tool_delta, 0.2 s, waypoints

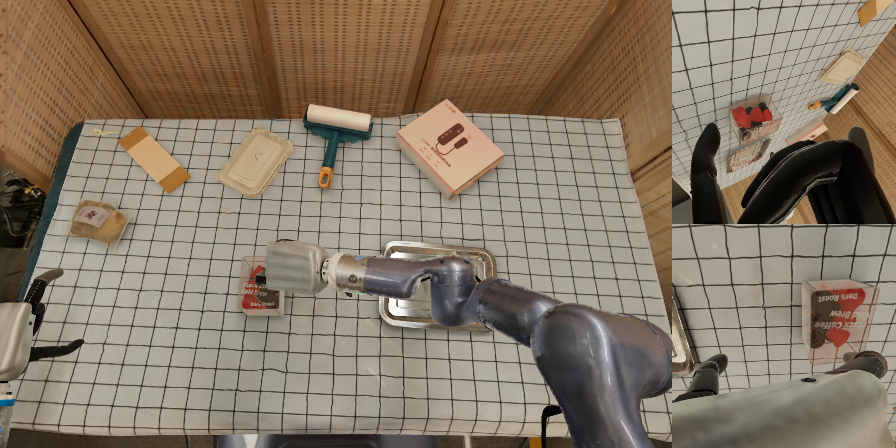R -68 720 194, -2 99 13, -100 -3 6, 106, tips -3 66 143, -4 161 140, -23 81 103, -33 82 79, -50 83 72. L -435 664 116, 53 67 52, -21 -49 85, 103, tips 23 64 141, 30 156 143, 35 78 87, 45 82 71, 57 84 57. Camera 857, 1 93 37, 100 -1 0

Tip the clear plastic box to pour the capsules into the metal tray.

R502531509502498493500
